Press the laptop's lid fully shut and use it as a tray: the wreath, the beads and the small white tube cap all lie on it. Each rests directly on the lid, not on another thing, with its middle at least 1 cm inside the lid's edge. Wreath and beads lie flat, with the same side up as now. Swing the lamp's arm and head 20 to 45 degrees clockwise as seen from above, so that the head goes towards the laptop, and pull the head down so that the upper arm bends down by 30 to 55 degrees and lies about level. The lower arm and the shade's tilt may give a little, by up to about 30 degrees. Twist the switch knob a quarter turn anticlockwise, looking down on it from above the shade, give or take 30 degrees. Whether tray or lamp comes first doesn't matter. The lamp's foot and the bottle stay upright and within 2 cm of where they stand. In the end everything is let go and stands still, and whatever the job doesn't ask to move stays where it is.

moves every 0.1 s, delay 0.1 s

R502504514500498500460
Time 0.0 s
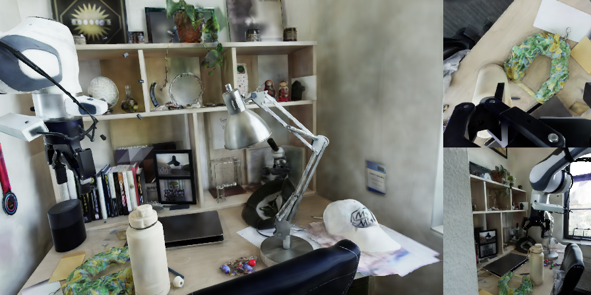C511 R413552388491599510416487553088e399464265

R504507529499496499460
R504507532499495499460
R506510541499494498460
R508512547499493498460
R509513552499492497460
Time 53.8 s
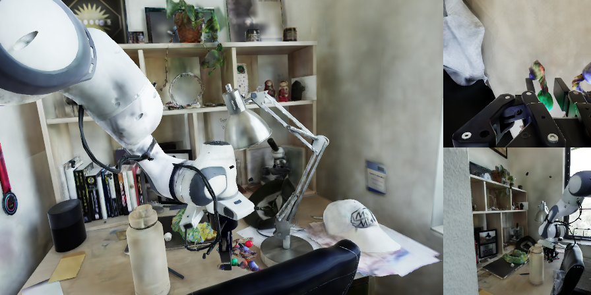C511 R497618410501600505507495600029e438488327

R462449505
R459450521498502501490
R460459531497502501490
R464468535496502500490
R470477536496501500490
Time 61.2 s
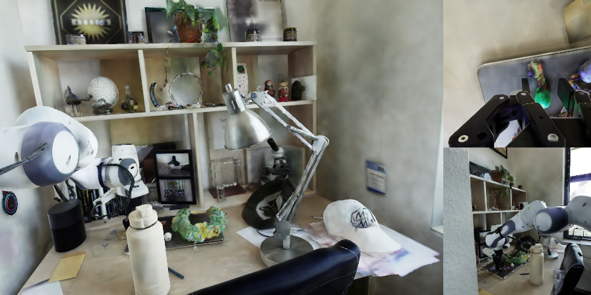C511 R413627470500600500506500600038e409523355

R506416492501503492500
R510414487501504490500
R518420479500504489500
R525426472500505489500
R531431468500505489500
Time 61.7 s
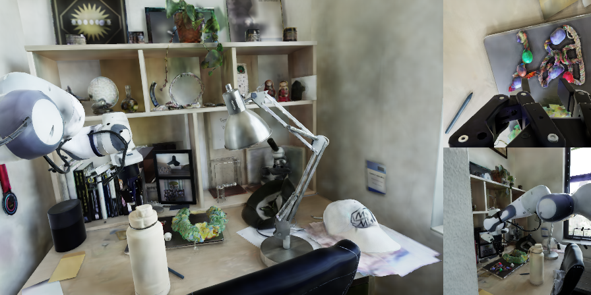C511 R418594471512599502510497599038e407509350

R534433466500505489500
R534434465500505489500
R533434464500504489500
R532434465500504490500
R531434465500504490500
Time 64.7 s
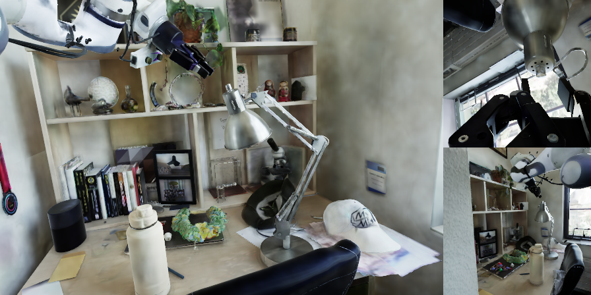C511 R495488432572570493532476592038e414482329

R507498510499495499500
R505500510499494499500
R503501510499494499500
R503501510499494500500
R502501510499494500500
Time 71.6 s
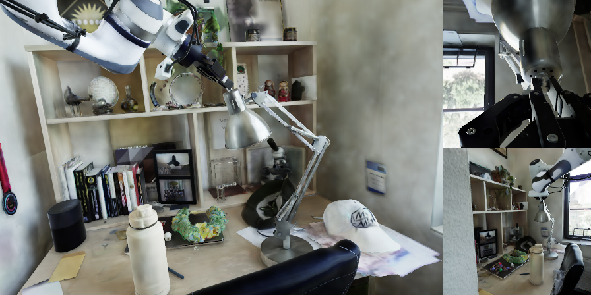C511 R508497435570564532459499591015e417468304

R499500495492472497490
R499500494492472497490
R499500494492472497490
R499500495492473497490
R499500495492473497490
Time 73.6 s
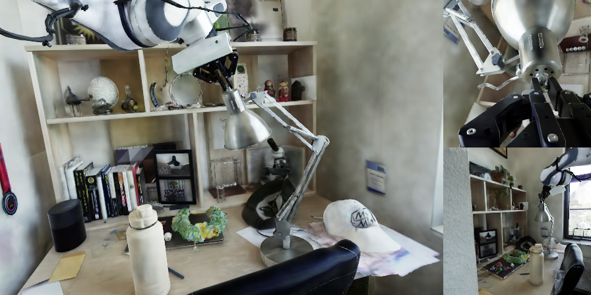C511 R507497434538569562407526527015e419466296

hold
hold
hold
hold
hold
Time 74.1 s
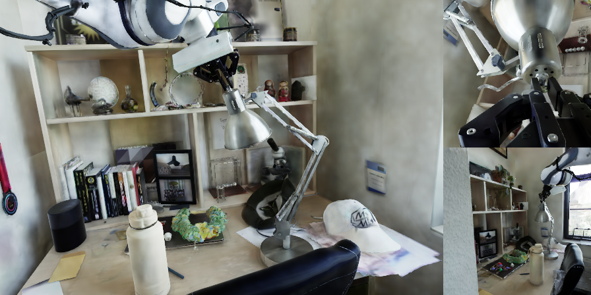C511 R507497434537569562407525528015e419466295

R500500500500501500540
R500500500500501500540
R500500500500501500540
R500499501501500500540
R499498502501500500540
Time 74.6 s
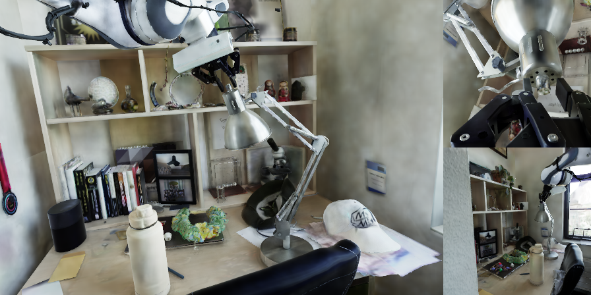C511 R507498433537570561407525528043e419466295

R499498502501500500538
R499498502501500500529
R500498501501500500520
R501498501501500500512
hold
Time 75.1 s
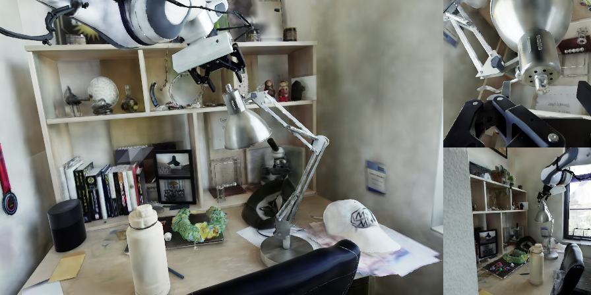C511 R507498434537570561407525528079e419466295

hold
hold
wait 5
R501502501503506500500
R502505501506512500500
R503509501508518501500
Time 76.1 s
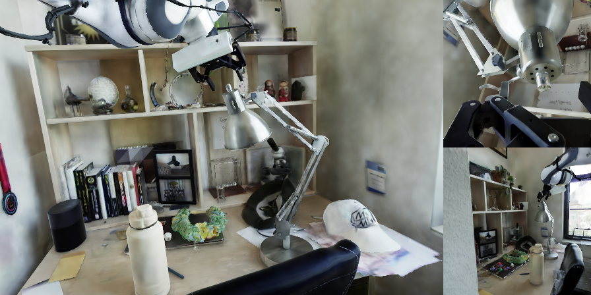C511 R507497434538569562408523530080e419466295

R502513500508520501500
R501514499509521502500
R501514499510521502500
R502516499508517502500
R503517499506513502500
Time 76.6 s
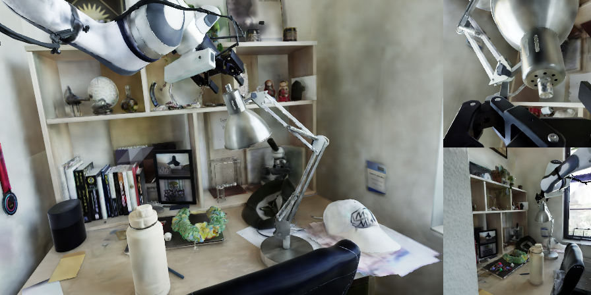C511 R509500435553563557419516557080e419466296

R504517500505509501500
R505515500503507500500
R505513500502506499500
R506512500502505499500
R506512500502505499500
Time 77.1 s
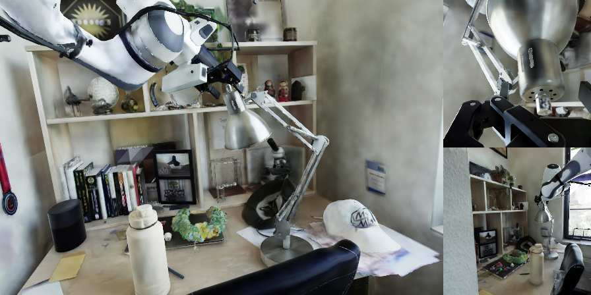C511 R509504436557561555424512564080e419466297

R506513500502505499500
R505512499501504499500
R504509499501503499500
R504506499
R503505499
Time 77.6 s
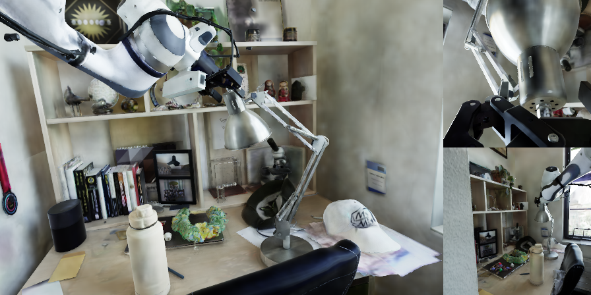C511 R510506436559560554427511567080e419466298

R503504498
R503504498
R502504499
R502503499
R501502499
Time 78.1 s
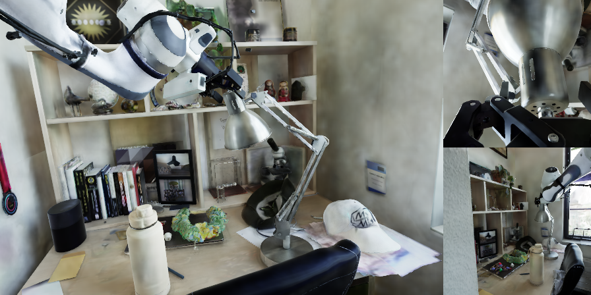C511 R511507436560560554427512568080e419466298

hold
hold
hold
hold
R501499500500500500460
R500499500500500500460
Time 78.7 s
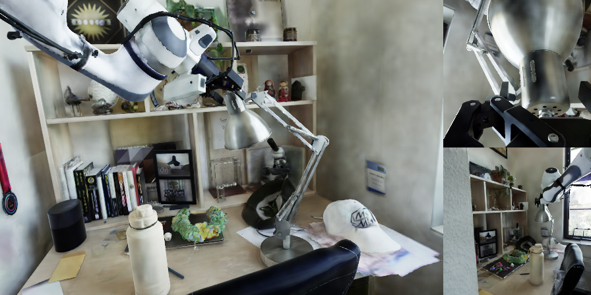C511 R511507435560559554428512568077e420466298

R500499500500500500460
R500500500500500500460
R499500500500500500460
R500500500500500500460
R500500500500500500460
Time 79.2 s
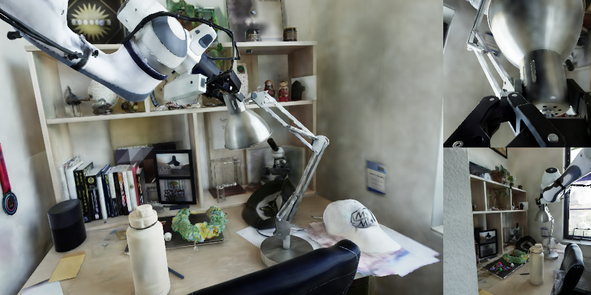C511 R511507435560559554428512568054e420466298

R500500500500500500460
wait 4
R497503502500501500490
R494505503499503500490
R490509506499505500490
R488513507499507500490
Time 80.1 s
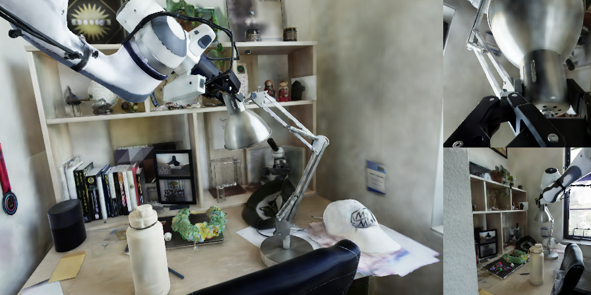C511 R511507436561559553428512569054e419466298

R485517509498508501490
R483521511498509501490
R482523513497510502490
R482525515498511502490
R482526517498512501490
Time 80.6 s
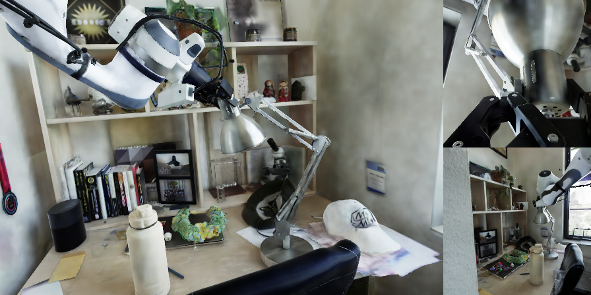C511 R507512438565558549434513574054e419467300

R483527518498513501490
R484528520498513501490
R486528521498514501490
R488529521498514500490
R489529522499514500490
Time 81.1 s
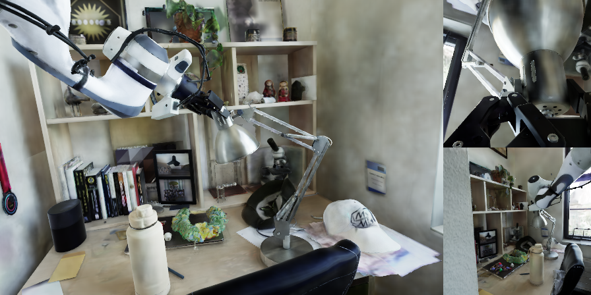C511 R501520443571559539444514581054e417469307

R491529522499514500490
R492529522499514499490
R495529522499514499490
R496528522499514499490
R498528522499513499490
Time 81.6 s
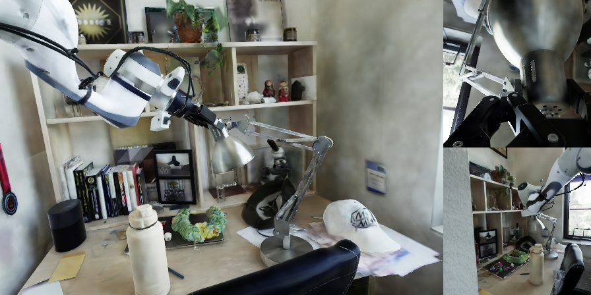C511 R498530450576559527457515589054e416475319

R499527521499513499490
R501526520499512500490
R501524518499511500490
R502519514499509500490
R502516512499508500490
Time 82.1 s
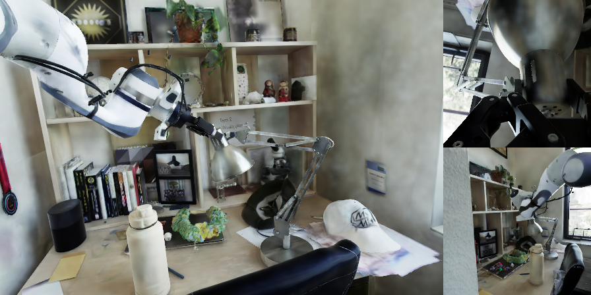C511 R498538456580557518467516593054e415482329

R501514510499508501490
R502513509499507501490
R501512508499506501490
R501512507499506501490
R501513507499506501490
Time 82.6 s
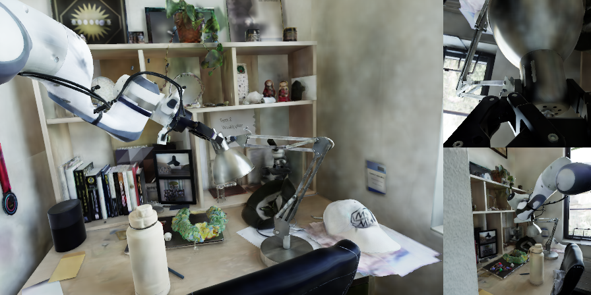C511 R498541458581557514472516595054e415487334

R502513507499506501490
R501512506499505501490
R501509504499504501490
R501507503499503501490
R500505502499503502490
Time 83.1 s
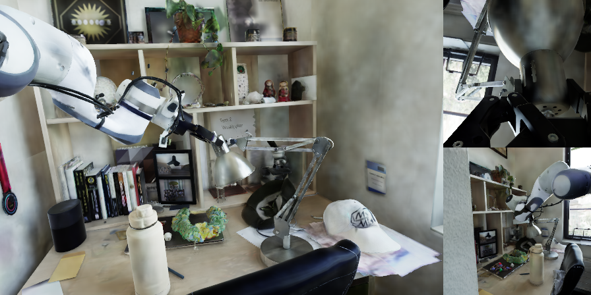C511 R499543460582557511475516596054e415490337

R500504501499502502490
R500504501499502502490
R500504500
R500504500
R499503499
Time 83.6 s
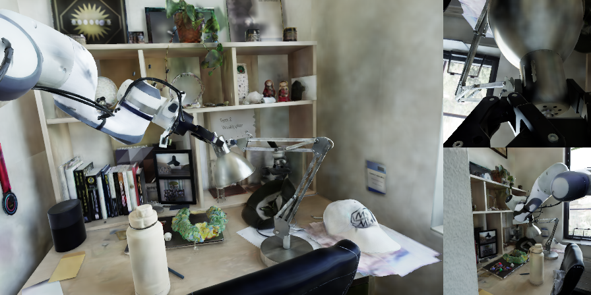C511 R499544461581558510477516596054e415491338

R499501498
R499500498
R499499498
R499499498
R499499498
R499499498
R499499498
R499499498
R499499498
R499499498499500499535
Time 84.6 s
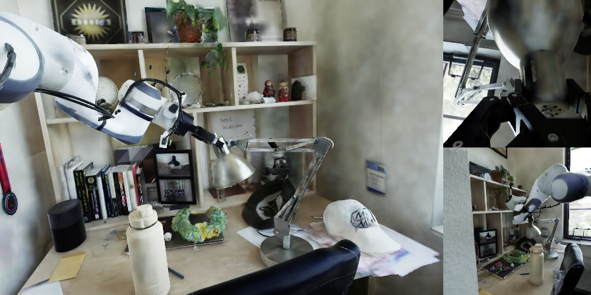C511 R499545461581558510477516596054e415492339

R500499498499500499535
R500499499499500499535
R499499501501500500527
R498498502502500500519
R498499503502500500510
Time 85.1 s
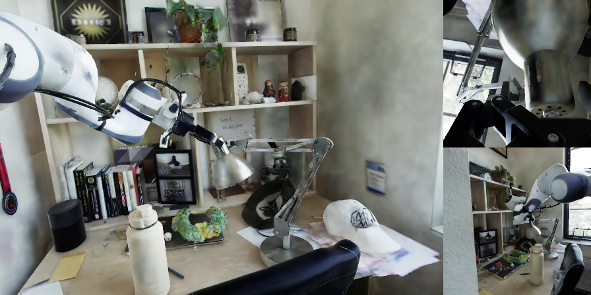C511 R499545460581558508477518596087e414492339

R498499502
R499499502
R500499502
R500499501
R500499501
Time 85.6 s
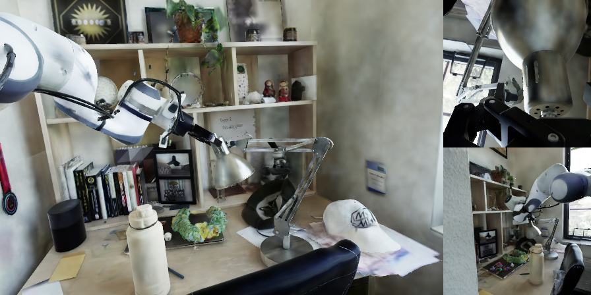C511 R499545460581558508477518596089e414492339

hold
hold
hold
R490491500
R480484499
R465474497
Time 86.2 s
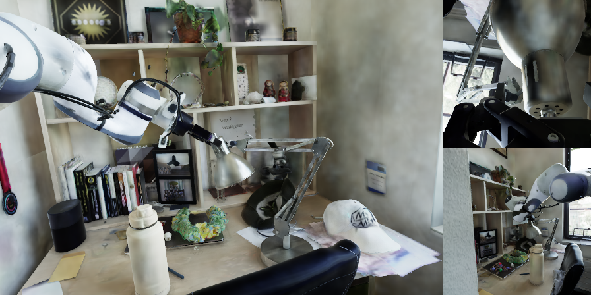C511 R497544461581558509477516596089e413491338

R455468492
R449465487
R448465484
R464476485
R481488486
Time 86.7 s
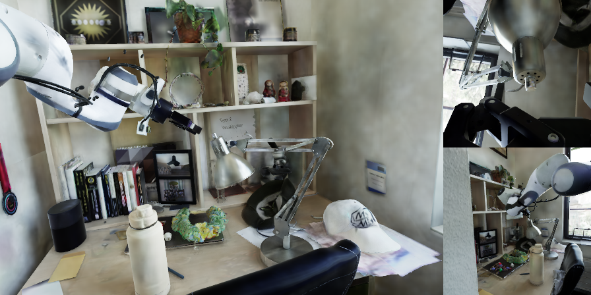C511 R479530461581557512476515596089e408487335

R495498488
R502504490498502500500
R503505491
R502503492
R502501493
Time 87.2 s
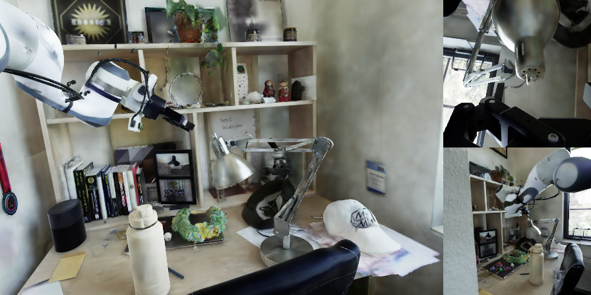C511 R478530459581557510477516596089e407485333

R501499495
R500499497
hold
hold
hold
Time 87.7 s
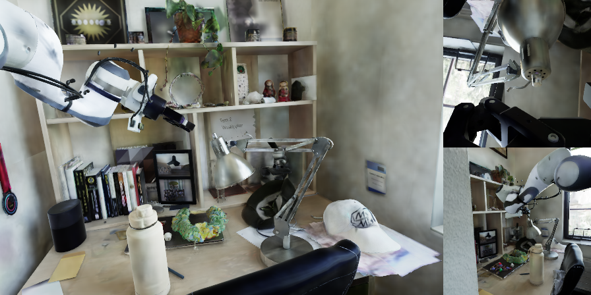C511 R478530458581558509477516596089e407485332

hold
hold
hold
hold
hold
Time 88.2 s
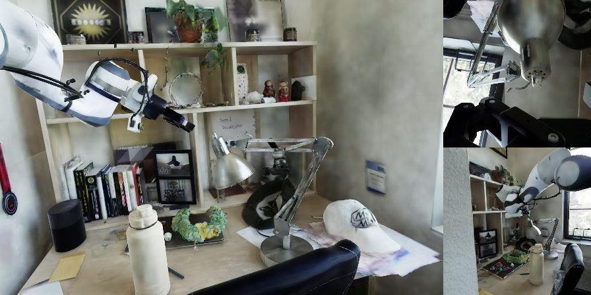C511 R478530458581558509477517596089e407485332

hold
hold
hold
hold
hold
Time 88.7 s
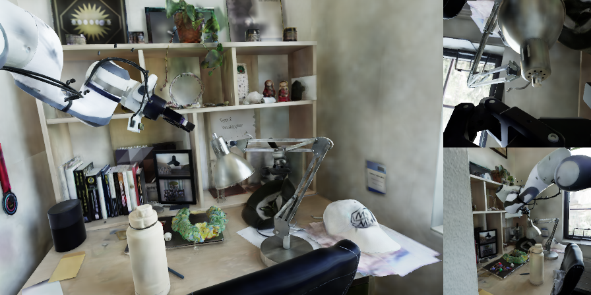C511 R478530458581558509477517596089e407485332

hold
hold
hold
hold
hold
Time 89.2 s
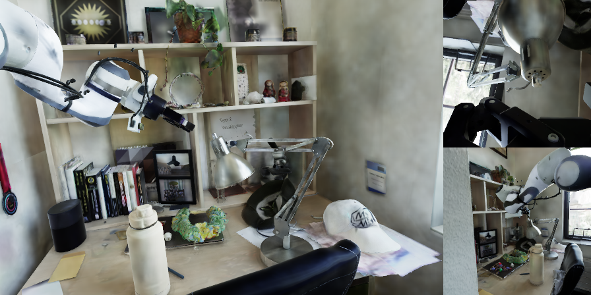C511 R478530458581558509477517596089e407485332

done
